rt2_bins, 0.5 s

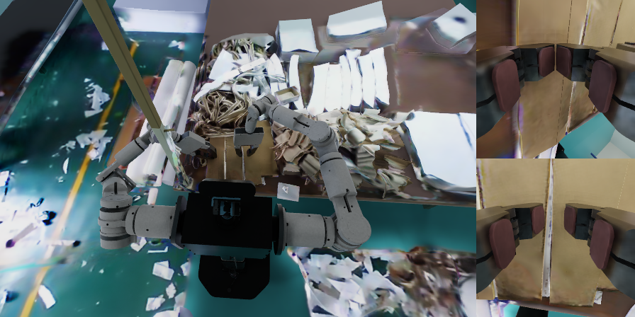R 546 -35 39, 5 7 -100, 12 -99 -7, 37. L 528 148 25, 8 -61 -79, 9 -78 62, 15. Camera -199 -45 1393, 46 3 -88, 6 -100 0

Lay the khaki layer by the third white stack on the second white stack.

0 128 128 119 128 128 127 162 128 128 128 128 128 128 218
